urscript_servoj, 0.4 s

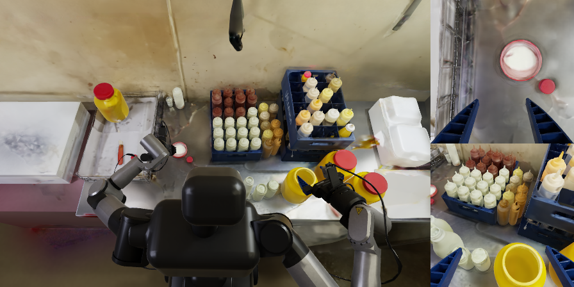R joints 62 -49 -71 -129 56 -57 43, 243 -421 401, 76 29 -59, 38 -92 3, 102. L joints -38 49 -34 -106 -142 -84 -139, 460 229 168, 42 3 -91, 7 -100 0, 57. Camera -106 -34 1343, 46 0 -89, 0 -100 0
servoj([1.0869, -0.8480, -1.2328, -2.2555, 0.9838, -0.9915, 0.7457]) # right
rq_move(0) # right
servoj([-0.6616, 0.8620, -0.5855, -1.8505, -2.4740, -1.4695, -2.4259]) # left
rq_move(112) # left

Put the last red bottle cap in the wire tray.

servoj([-0.7508, 0.6169, -0.7717, -1.7239, -2.6463, -1.4701, -2.5185]) # left
rq_move(110) # left
